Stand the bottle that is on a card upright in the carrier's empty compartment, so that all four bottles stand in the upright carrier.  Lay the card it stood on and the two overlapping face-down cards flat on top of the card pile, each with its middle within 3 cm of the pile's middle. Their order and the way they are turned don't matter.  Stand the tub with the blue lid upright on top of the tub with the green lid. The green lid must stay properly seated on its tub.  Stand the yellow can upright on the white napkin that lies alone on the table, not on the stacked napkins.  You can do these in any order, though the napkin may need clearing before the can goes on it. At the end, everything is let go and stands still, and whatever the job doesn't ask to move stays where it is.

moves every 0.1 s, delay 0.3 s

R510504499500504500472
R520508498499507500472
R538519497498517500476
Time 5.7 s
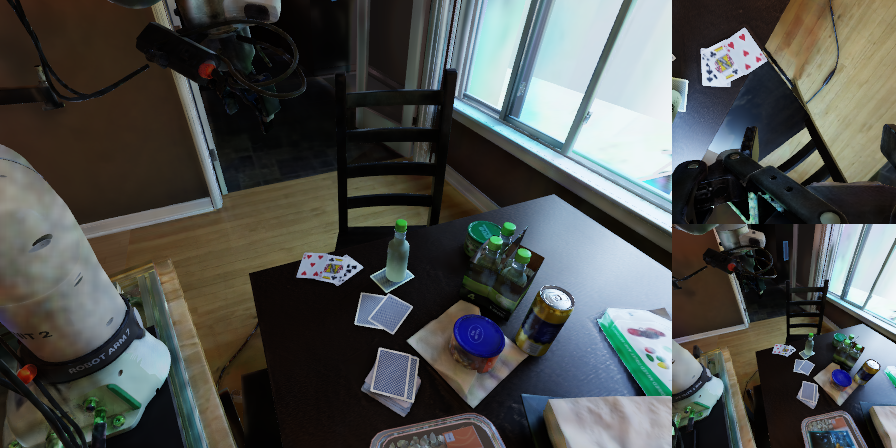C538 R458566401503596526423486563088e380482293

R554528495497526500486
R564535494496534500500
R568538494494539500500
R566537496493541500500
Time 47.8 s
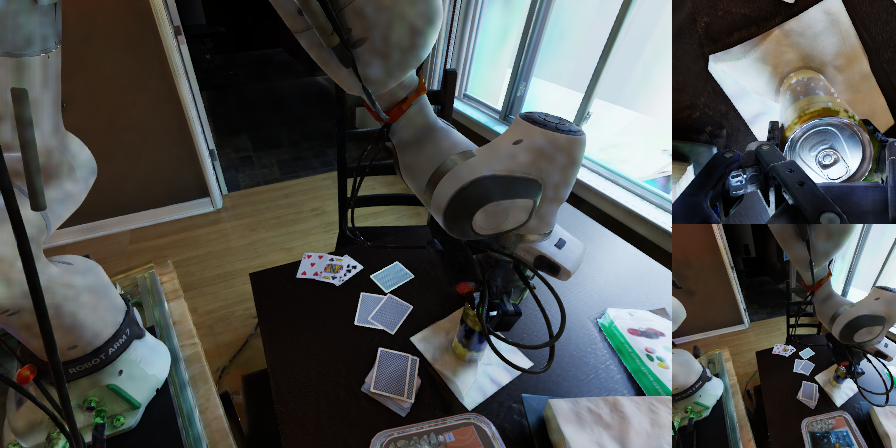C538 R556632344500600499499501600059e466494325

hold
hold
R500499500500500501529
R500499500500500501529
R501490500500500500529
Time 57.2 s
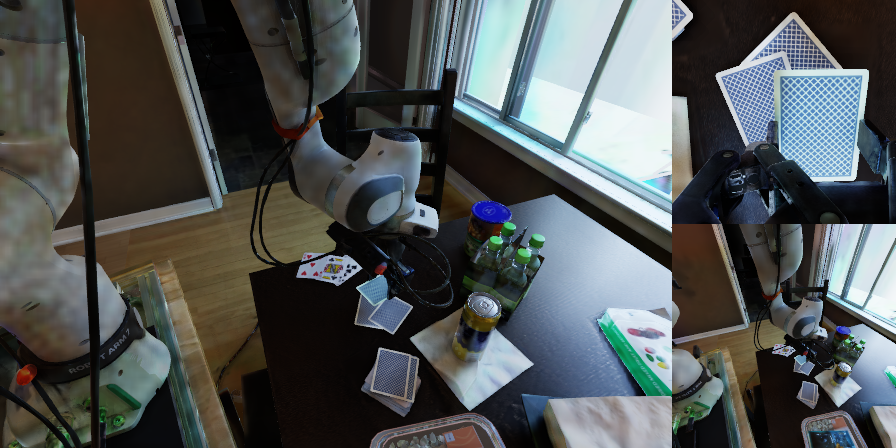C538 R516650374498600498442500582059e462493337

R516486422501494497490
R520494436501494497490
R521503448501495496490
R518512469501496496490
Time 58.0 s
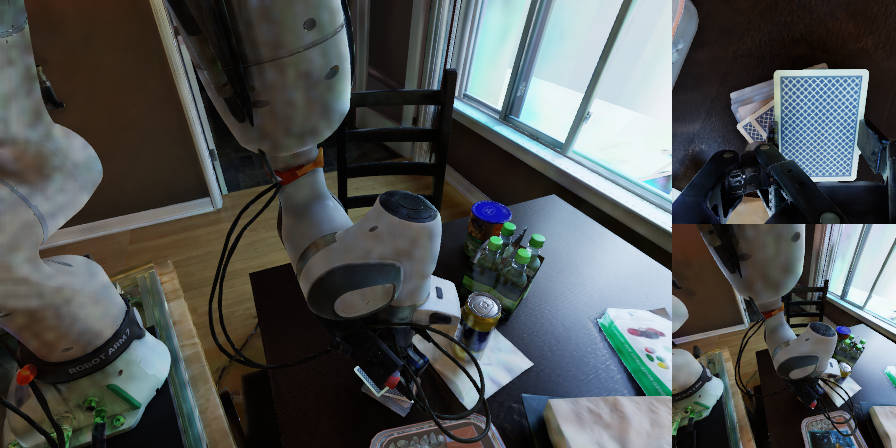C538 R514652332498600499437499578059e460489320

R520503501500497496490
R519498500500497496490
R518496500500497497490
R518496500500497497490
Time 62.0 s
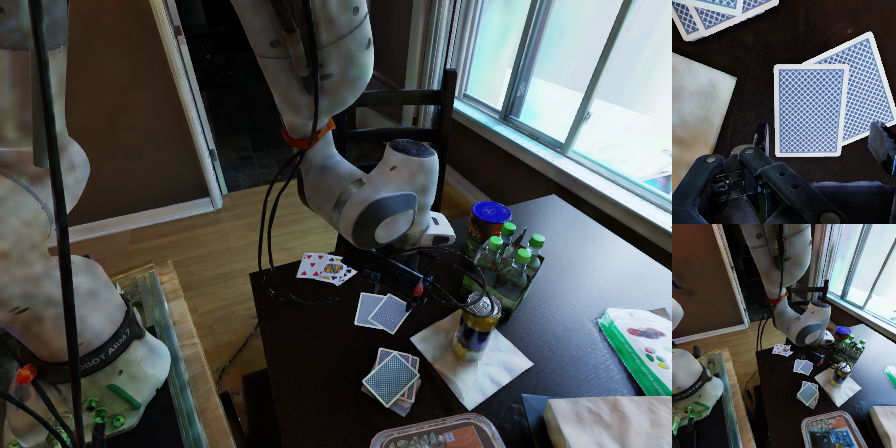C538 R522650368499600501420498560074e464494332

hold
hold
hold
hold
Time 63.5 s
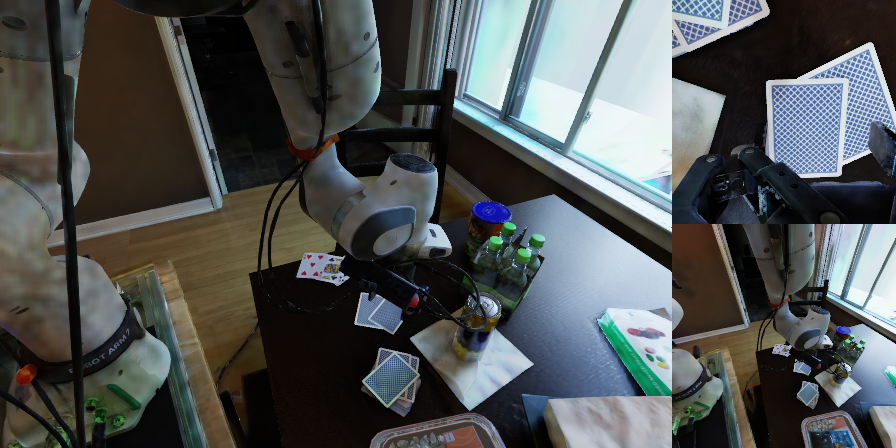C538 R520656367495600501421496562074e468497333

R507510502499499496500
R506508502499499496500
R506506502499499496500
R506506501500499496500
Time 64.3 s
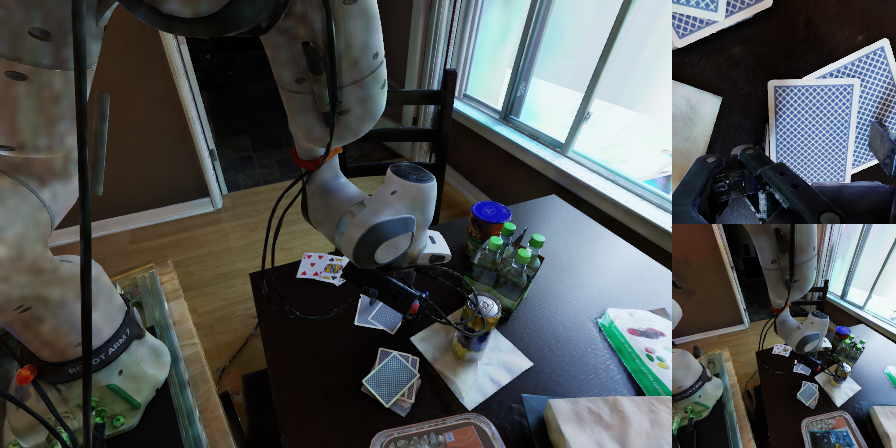C538 R521660368496600501421497561074e470500335

hold
hold
hold
hold
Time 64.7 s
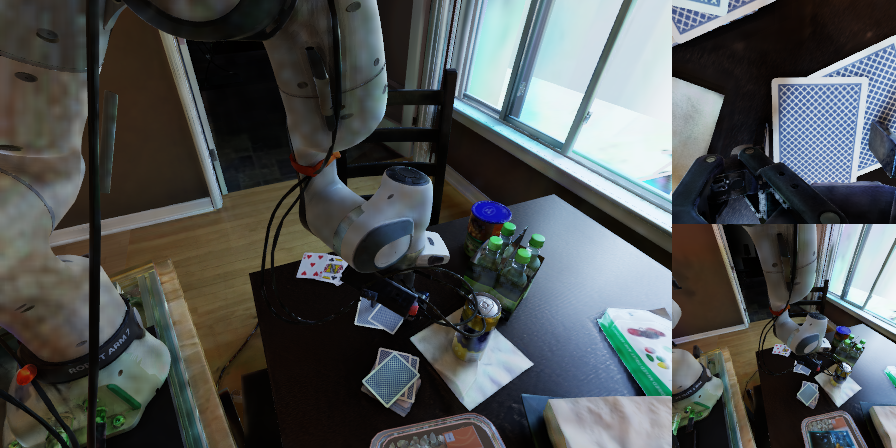C538 R522662368499600501421499561074e471501336

R500500500500500500460
R500500500500500500460
R499501500500500501460
R497503499500500501460
R497503499500500501460
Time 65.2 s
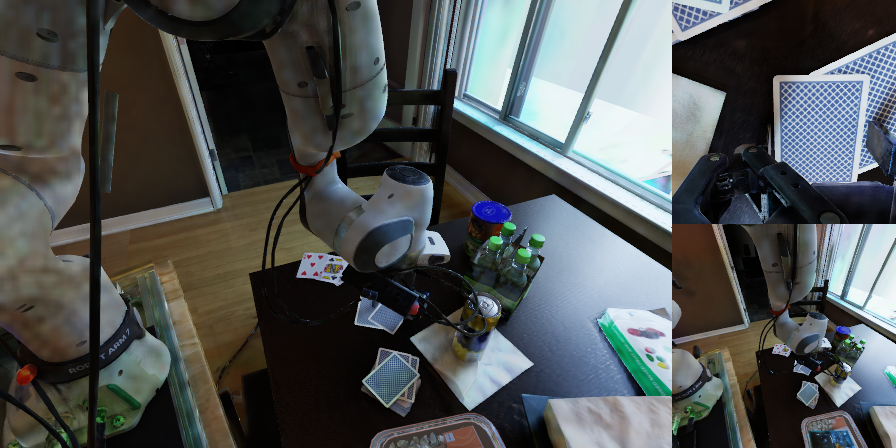C538 R522661368499600501421499561066e471501336

R497503499500500501460
R497503499
R497503499
R497503499
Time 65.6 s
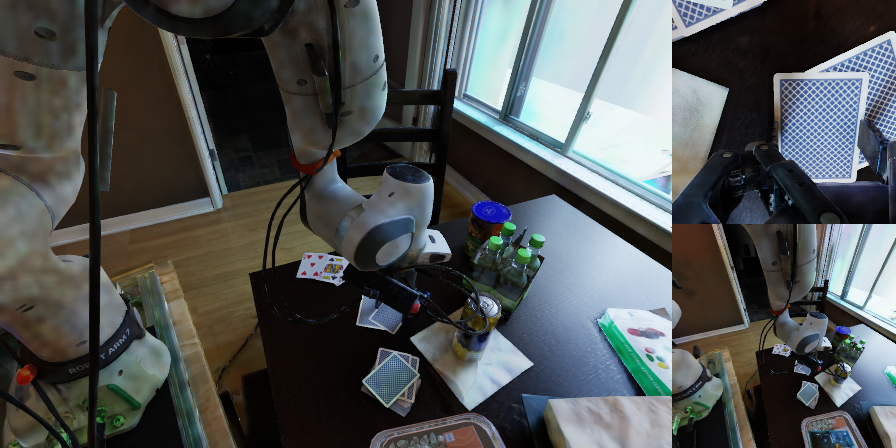C538 R523661368500600501421499561060e470500335

R497503499
R497494499
R497485499
R496468495
R496450492500498501490
R494440478499496501490
R492435464499495500490
R487448443499494500490
R482462428499493500490
R479481423499492501490
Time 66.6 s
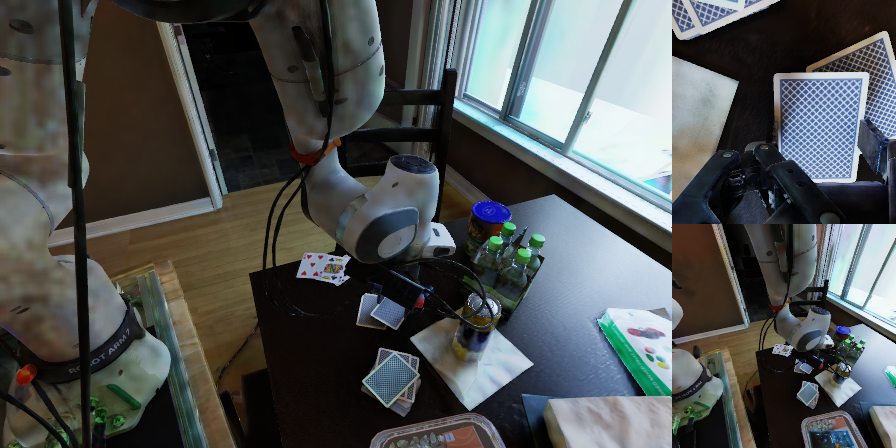C538 R524654367499600501420499560060e468497332

R480493425499492500490
R484504440500493499490
R489510451500494498490
R494515470500495497490
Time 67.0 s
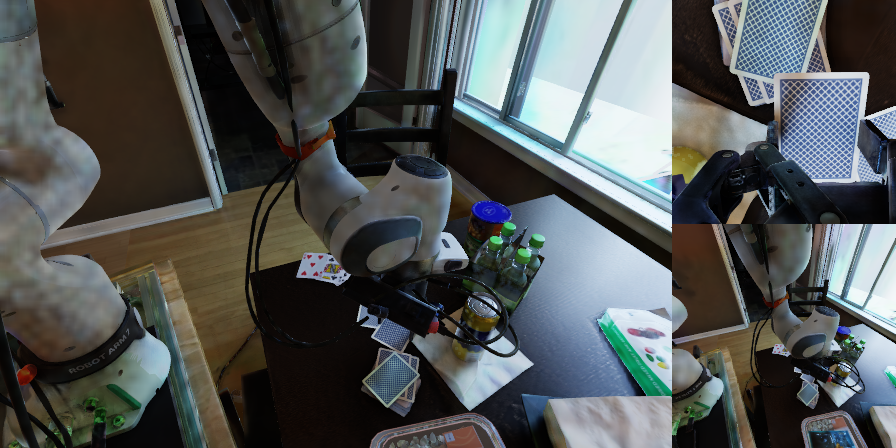C538 R521648347498600500416499555060e461490323

R498519485501495497490
R501517495501496498490
R503513500500497498490
R507505501500497498490
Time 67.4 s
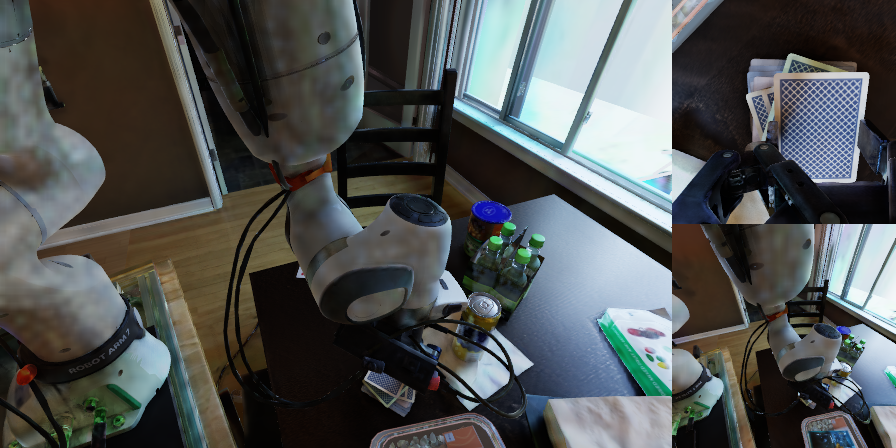C538 R517653332498600499415498552060e462491318

R510498501500497497490
R510496501500498497490
R509496501500498497490
R508496500500498498490
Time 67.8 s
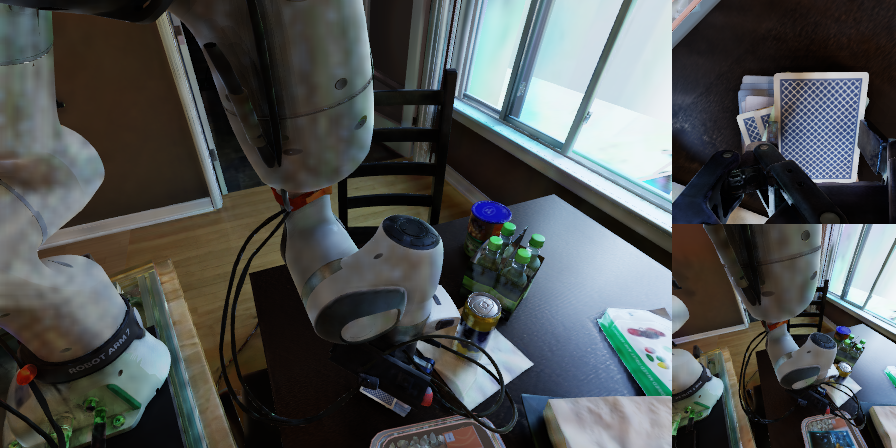C538 R515658331497600500414498551060e466494317

R508496500
R507496500
R505497500
R502497500
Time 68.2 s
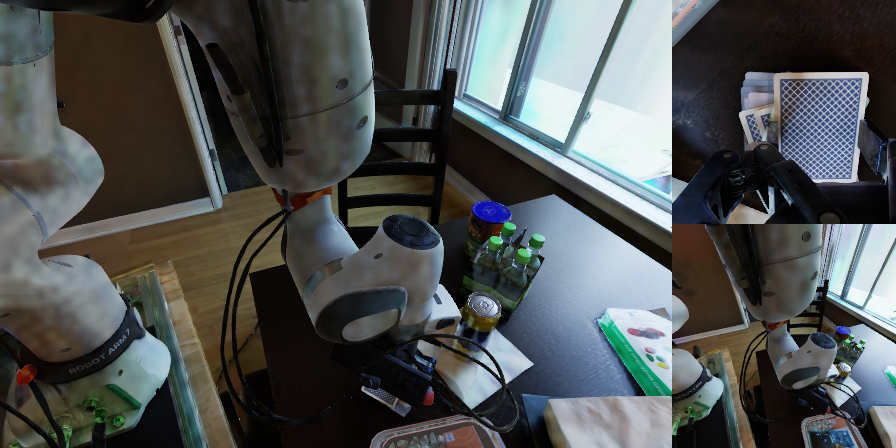C538 R516658331498600500414498550060e466495317

R500497499
R499498499
R499498499
R499498499
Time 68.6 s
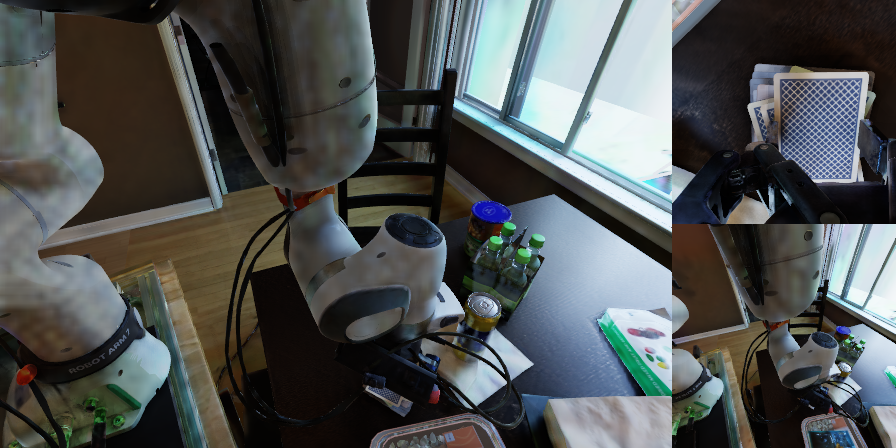C538 R518658331499600500413499549060e466495318

R499498500
R499498500
R499498500
R499498500
R499498500
R499498500
R499497500500500500515
R499497500500500500515
R499489500500500500515
R498481500500500500508
R496472506500499500500
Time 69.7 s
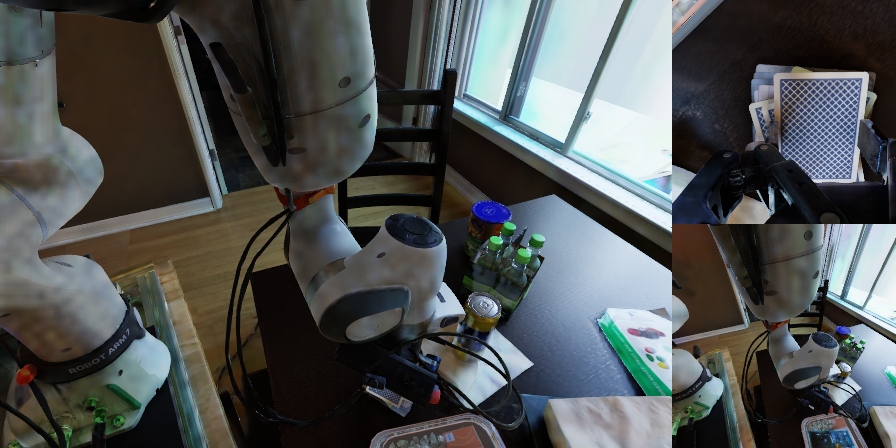C538 R518657331500600500413500549063e466494318

R494466512500498501500
R489467530499494502500
R486471544499490503500
R483480560499487503500
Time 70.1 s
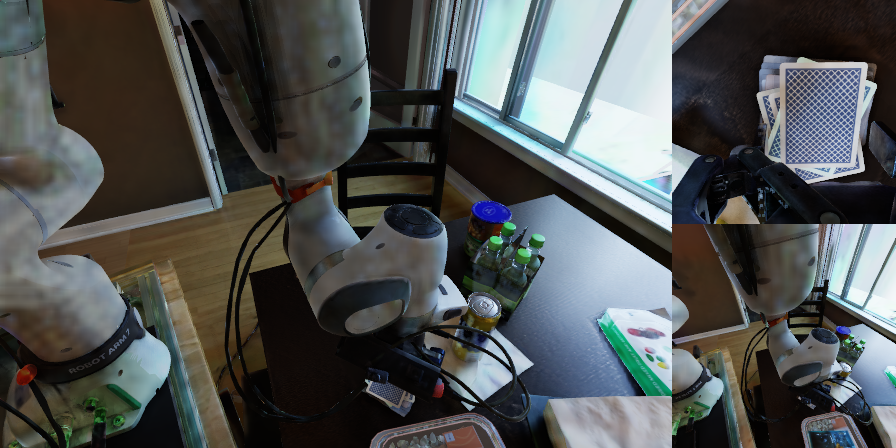C538 R520653332502600500412501548075e463492318

R482489570499485503500
R482497568499485503500
R484502563499488503500
R489507550498491503500
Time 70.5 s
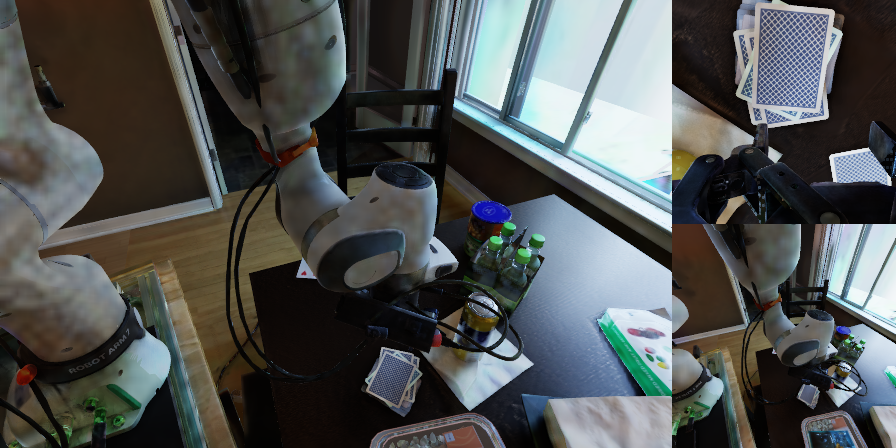C538 R518645346502600501408502538074e457487322

R494511540498494502500
R499516527498497502500
R502520516498498502500
R504519506
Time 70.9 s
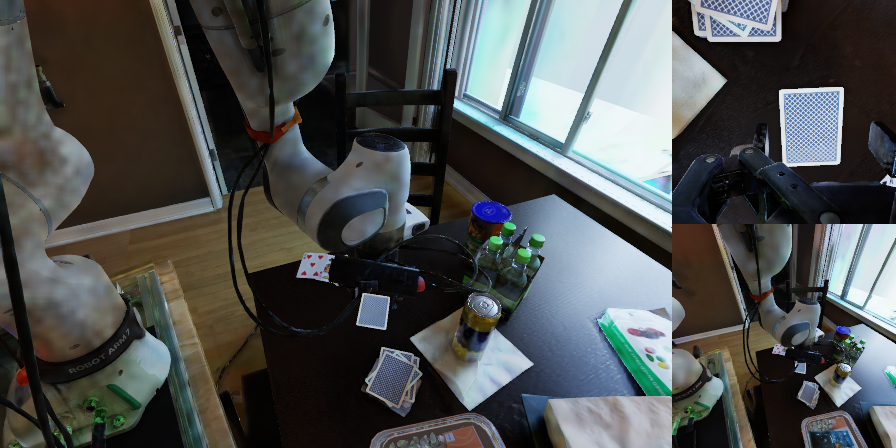C538 R512645365502600501403501524074e457487330

R505515501
R506512501
R506509501
R505508502
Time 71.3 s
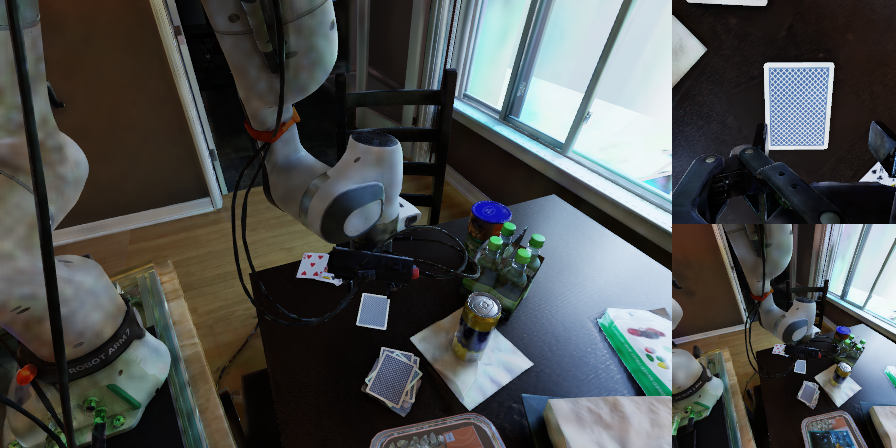C538 R511647370501600501402500521074e458488333

R505508502
R503507501
R502506501
R501503500
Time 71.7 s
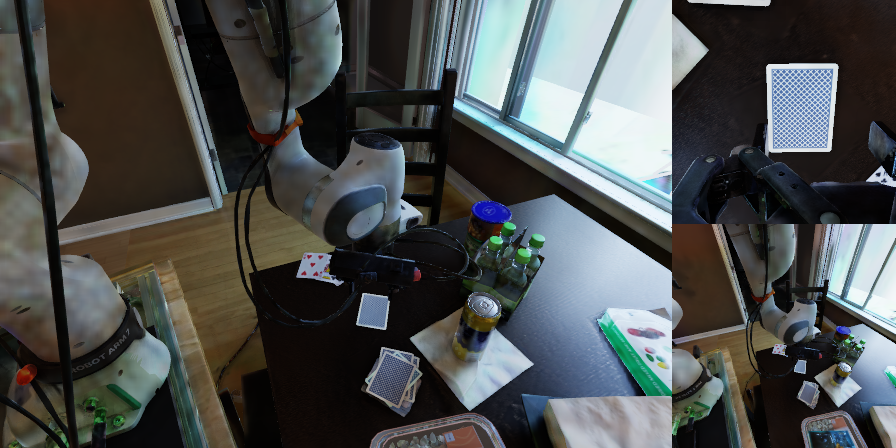C538 R511648370501600501402501521074e459489333

hold
hold
R499498499
R499498499
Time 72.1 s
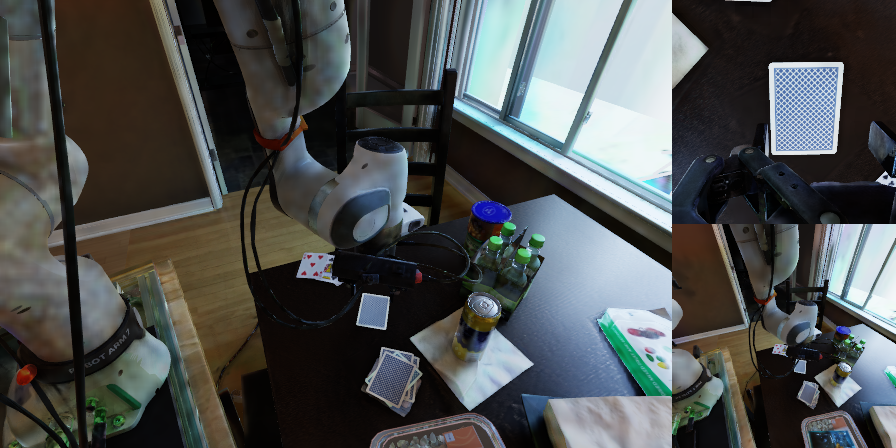C538 R512650371500600500402500522074e461491333

R499498499
R499498499
R499498499
R499498499
R499498499
R499498499
R500507499
R501515498
R502524498
R502531501
R504531504
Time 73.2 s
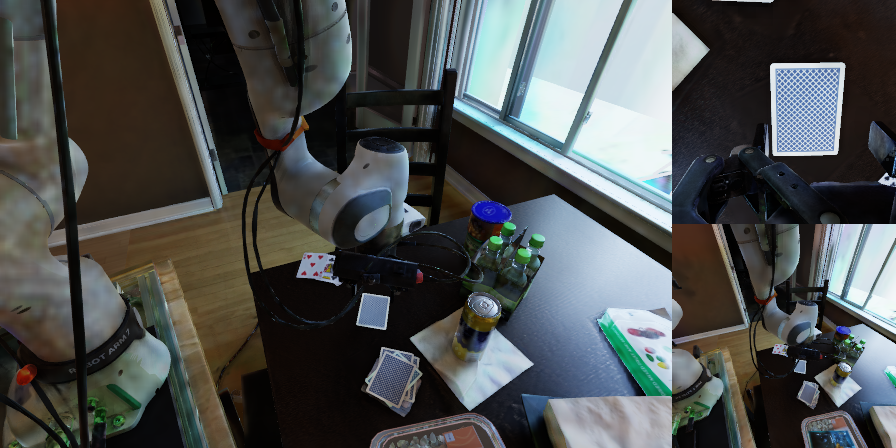C538 R512650370500600499402500521074e462491334

R505528507
R506523507503500499500
R506519507503500499500
R506515507503500498500
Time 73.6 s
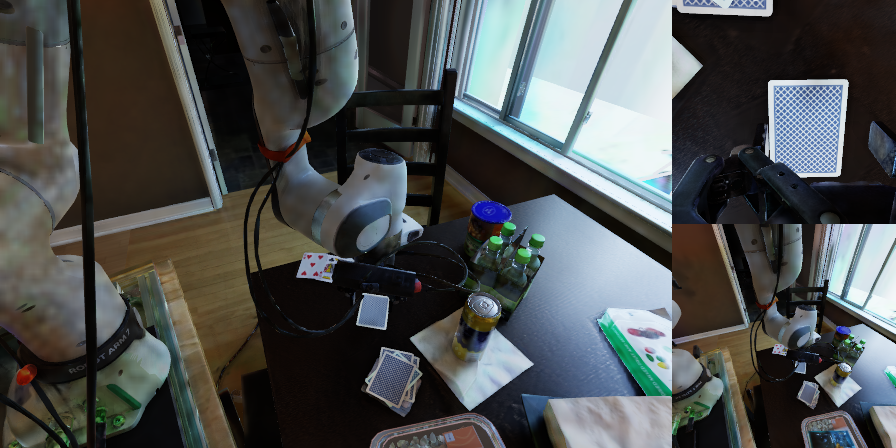C538 R512656368499600497402499521074e464494336

R506511507503501498500
R505509506503501498500
R504508506503501499500
R504508506503500499500
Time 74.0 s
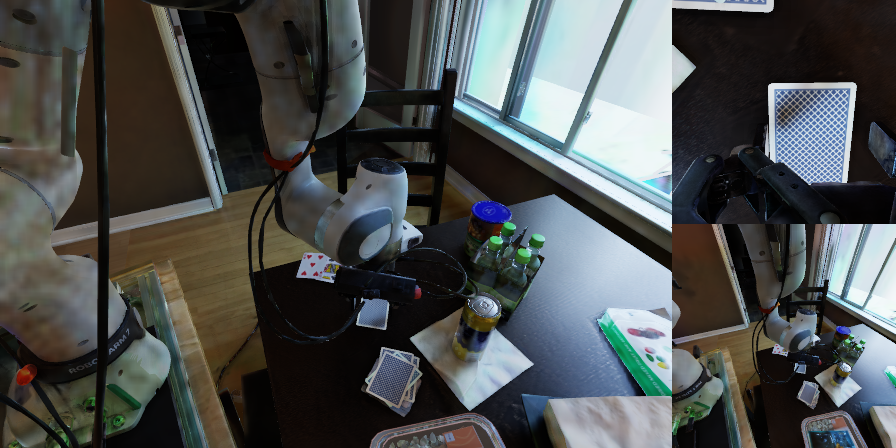C538 R512659368498600497402499521074e467497337

R504508506503500499500
R503507505
R502506503
R502503501
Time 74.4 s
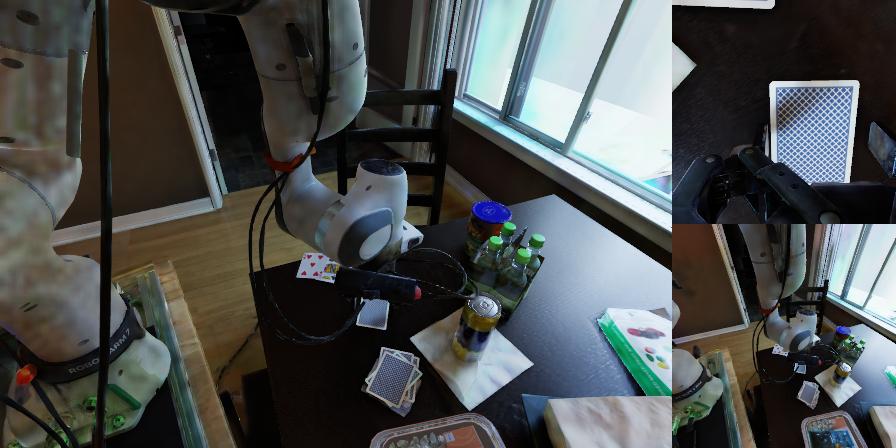C538 R512660369499600498402499521074e467497337

hold
hold
hold
hold
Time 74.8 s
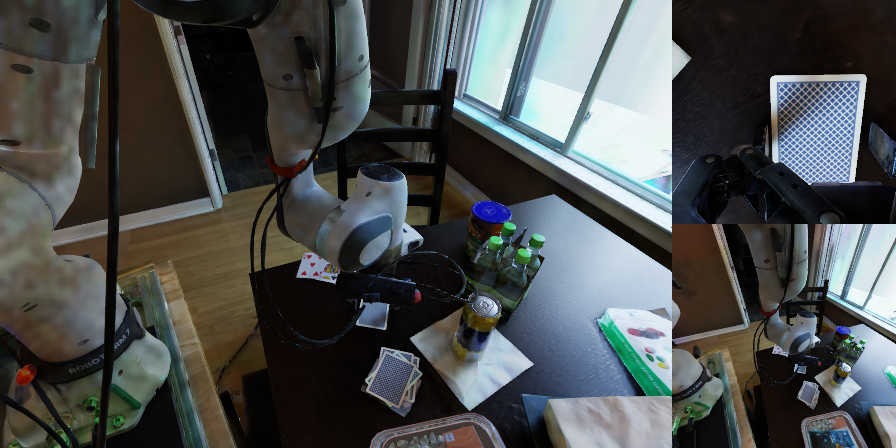C538 R513662370499600500402499522074e469499337

R499499499
R499499499
R499499499
R499499499
R499499499
hold
R498499500
R498499500
R498499500
R498499500500500500460
